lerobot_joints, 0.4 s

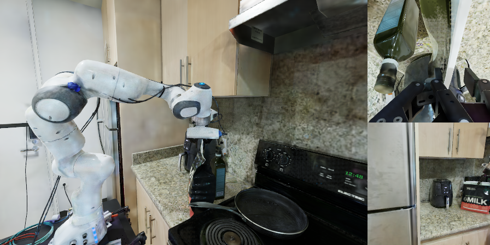R joints 44 -30 -65 -122 1 121 -68, 509 -182 319, 34 35 -87, -71 71 1, 35. Camera -43 -743 558, 61 78 -14, 79 -62 0
{"j1.pos": 43.8, "j2.pos": -29.6, "j3.pos": -64.7, "j4.pos": -121.6, "j5.pos": 0.8, "j6.pos": 120.8, "j7.pos": -67.9, "grip.pos": 40}

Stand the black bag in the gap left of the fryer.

{"j1.pos": 45.3, "j2.pos": -28.8, "j3.pos": -66.6, "j4.pos": -121.9, "j5.pos": 1.5, "j6.pos": 123.6, "j7.pos": -68.6, "grip.pos": 0}
